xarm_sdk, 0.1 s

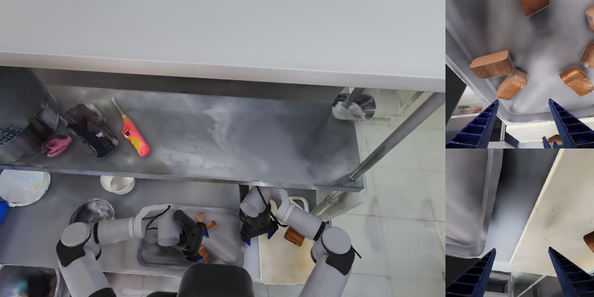R 304 -176 59, -25 -9 -96, 37 -93 -1, 78. L 267 36 49, -7 -34 -94, 98 -19 0, 76. Camera 79 -28 1237, 47 2 -88, 6 -100 2
right.set_servo_cartesian([303.9, -175.9, 59.0, -179.6, 15.7, 21.9])
right.set_gripper_position(643)
left.set_servo_cartesian([267.0, 36.3, 49.2, -179.9, 20.1, 78.8])
left.set_gripper_position(625)

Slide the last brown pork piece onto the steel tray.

right.set_servo_cartesian([319.2, -233.8, 60.8, -180.3, 17.3, 38.1])
right.set_gripper_position(649)
left.set_servo_cartesian([256.2, 10.0, 47.5, -179.9, 20.2, 87.9])
left.set_gripper_position(632)
